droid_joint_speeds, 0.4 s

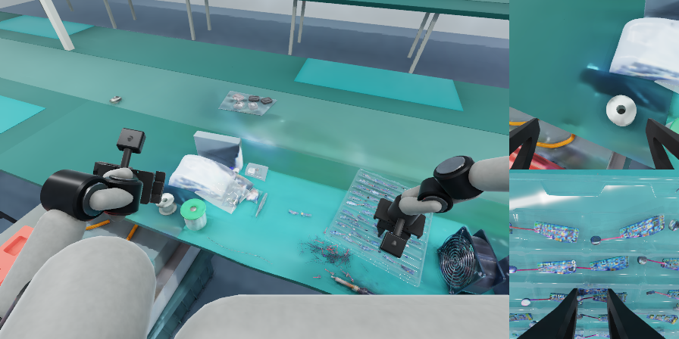R joints -66 52 -99 -82 -33 -21 -36, 398 -278 16, 0 0 -100, 54 84 0, 24. L joints 26 46 32 -149 55 69 19, 454 330 166, 73 14 -66, -2 -97 -23, 89. Torso joints 627. Base. Camera 64 63 599, 70 0 -71, 0 -100 0

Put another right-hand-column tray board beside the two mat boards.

[0.00, 0.00, 0.00, 0.00, 0.00, 0.00, 0.00, 0.57, 0.00, 0.00, 0.00, 0.00, 0.00, 0.00, 0.00, 0.01, 0.000, 0.000, 0.000, 0.000]
